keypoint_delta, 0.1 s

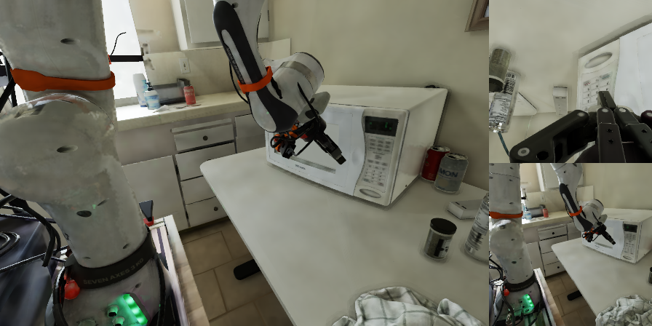R 252 290 606, 65 76 0, -4 4 100, 0. Camera 468, -4 42 91, 100 9 0

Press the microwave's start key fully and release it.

R531561494519483514510487522
